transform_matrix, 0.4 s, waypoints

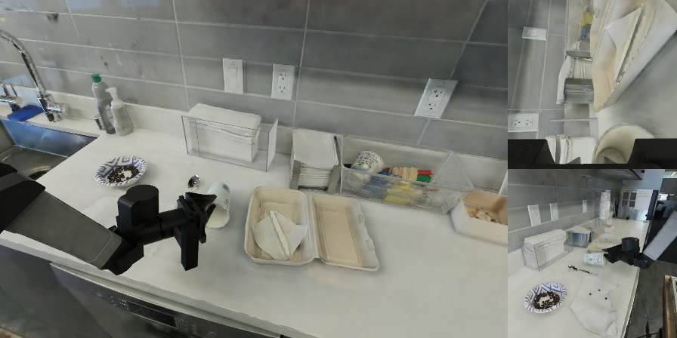R 470 -129 88, 76 -61 -21, -24 3 -97, 26. Camera 53 -374 564, 75 24 -62, 32 -95 2
matrix: -0.601 -0.239 0.762 0.470 -0.790 0.033 -0.612 -0.129 0.121 -0.970 -0.209 0.088; gripper: 0.026

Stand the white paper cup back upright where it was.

matrix: -0.599 -0.254 0.759 0.473 -0.789 0.025 -0.614 -0.132 0.137 -0.967 -0.216 0.084
